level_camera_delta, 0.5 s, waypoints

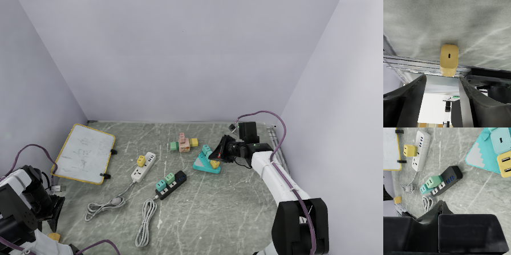R 89 670 444, -63 61 48, 72 69 6, 0. L -537 797 197, -1 96 -29, 99 5 14, 48. Camera 864, 1 74 67, 100 -1 0

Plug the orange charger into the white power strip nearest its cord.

R500500500 L512499480491503493500
